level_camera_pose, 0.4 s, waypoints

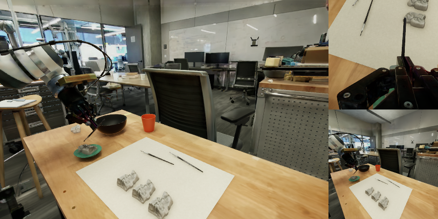R -270 245 566, 62 74 -26, -39 0 -92, 4. Camera 387, -1 31 95, 100 2 0
R433561391562574474461500408004

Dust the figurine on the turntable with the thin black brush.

R428562392564573475464499407000
